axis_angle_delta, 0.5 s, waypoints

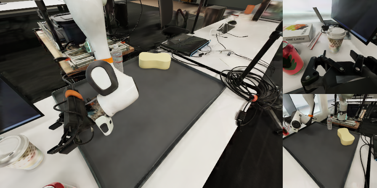R 592 -483 80, -25 -91 -34, -96 27 0, 88. Camera 910 -357 469, -51 46 -72, 67 74 1

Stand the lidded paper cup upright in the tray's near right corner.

position: -0.1 -4.2 -1.4; rotation: 0.89 0.04 -0.46 0.2; gripper: 8.9
